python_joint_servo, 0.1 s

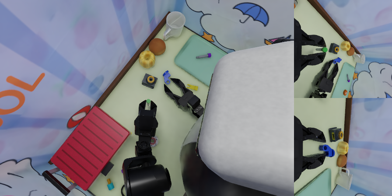R joints 33 -23 38 -95 -2 -21 -57, 258 -194 18, 92 -27 -29, -23 -96 16, 40. L joints 15 33 -33 -147 4 58 -19, 272 -28 136, 39 -69 -60, -87 -49 0, 18. Camera 200 85 871, 12 -17 -98, -82 -58 0
right.servo_j([0.568, -0.397, 0.660, -1.662, -0.028, -0.368, -0.989])
right.gripper.move(0.040)
left.servo_j([0.260, 0.579, -0.571, -2.574, 0.066, 1.020, -0.329])
left.gripper.move(0.018)

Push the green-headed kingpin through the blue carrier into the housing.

right.servo_j([0.559, -0.392, 0.661, -1.637, -0.030, -0.383, -0.983])
right.gripper.move(0.037)
left.gripper.move(0.003)
